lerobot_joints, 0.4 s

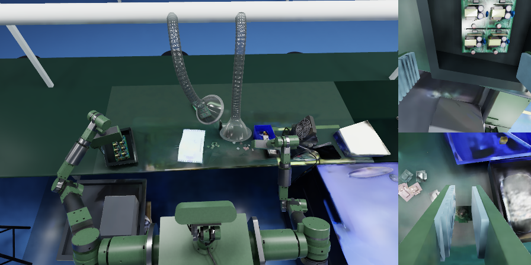R joints 134 -77 -91 -96 13 112 7, 572 -374 62, 46 -1 -89, -8 -100 -3, 15. L joints -142 -57 128 -93 -57 116 -55, 551 459 121, 0 0 -100, 30 -95 0, 86. Camera -141 33 1258, 57 -4 -82, -4 -100 1
{"right_j1.pos": 133.9, "right_j2.pos": -76.8, "right_j3.pos": -90.6, "right_j4.pos": -96.0, "right_j5.pos": 13.2, "right_j6.pos": 112.4, "right_j7.pos": 6.7, "right_grip.pos": 17, "left_j1.pos": -142.3, "left_j2.pos": -57.2, "left_j3.pos": 128.2, "left_j4.pos": -93.0, "left_j5.pos": -56.8, "left_j6.pos": 116.3, "left_j7.pos": -55.1, "left_grip.pos": 100}

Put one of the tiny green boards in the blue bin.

{"right_j1.pos": 145.5, "right_j2.pos": -75.5, "right_j3.pos": -86.4, "right_j4.pos": -72.7, "right_j5.pos": 20.3, "right_j6.pos": 104.8, "right_j7.pos": -4.0, "right_grip.pos": 12, "left_j1.pos": -142.3, "left_j2.pos": -57.2, "left_j3.pos": 128.2, "left_j4.pos": -93.0, "left_j5.pos": -56.8, "left_j6.pos": 116.3, "left_j7.pos": -55.1, "left_grip.pos": 100}
